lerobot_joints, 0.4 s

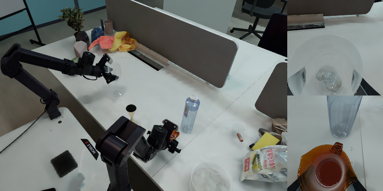R joints 14 88 21 36 3 1, 357 -227 32, 81 16 -56, 19 -98 0, 51. L joints -11 66 32 8 0 1, 364 232 149, 87 -18 -46, -20 -98 0, 76. Camera -101 -564 838, 47 55 -69, 76 -65 0
{"right_j1.pos": 14.0, "right_j2.pos": 87.9, "right_j3.pos": 20.5, "right_j4.pos": 36.0, "right_j5.pos": 2.6, "right_j6.pos": 0.8, "right_grip.pos": 58, "left_j1.pos": -11.0, "left_j2.pos": 65.7, "left_j3.pos": 32.4, "left_j4.pos": 7.9, "left_j5.pos": 0.3, "left_j6.pos": 0.6, "left_grip.pos": 87}

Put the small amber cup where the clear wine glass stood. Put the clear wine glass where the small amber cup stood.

{"right_j1.pos": 18.6, "right_j2.pos": 79.4, "right_j3.pos": 26.9, "right_j4.pos": 21.3, "right_j5.pos": 5.9, "right_j6.pos": 2.4, "right_grip.pos": 11, "left_j1.pos": -8.6, "left_j2.pos": 61.8, "left_j3.pos": 38.8, "left_j4.pos": -1.9, "left_j5.pos": 1.0, "left_j6.pos": 0.9, "left_grip.pos": 41}
